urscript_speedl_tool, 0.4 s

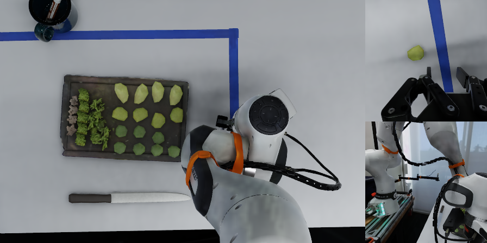R 149 1065 52, 0 100 -3, -98 0 20, 53. Camera 1117, 0 100 7, 100 0 0

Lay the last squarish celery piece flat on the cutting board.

speedl(in_tool([0.024, -0.067, 0.001, -0.01, -0.01, -0.03]), a=5)
rq_move(104)
